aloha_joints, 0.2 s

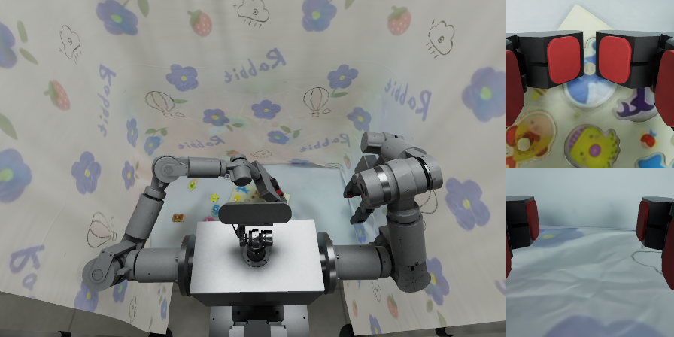R joints 59 108 -94 -100 24 -51 79, 313 -425 156, 2 1 -100, 100 3 2, 106. L joints -29 114 -155 69 49 43 -7, 435 -131 20, 9 -44 -89, -97 -25 3, 2. Camera -193 -5 1245, 55 1 -83, -1 -100 -2
[-0.503, 1.985, -2.697, 1.204, 0.862, 0.744, -0.116, 0.02, 1.034, 1.886, -1.640, -1.737, 0.414, -0.896, 1.371, 1.00]

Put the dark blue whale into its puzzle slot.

[-0.497, 1.984, -2.692, 1.208, 0.868, 0.734, -0.112, 0.00, 1.034, 1.886, -1.640, -1.737, 0.414, -0.896, 1.371, 1.00]
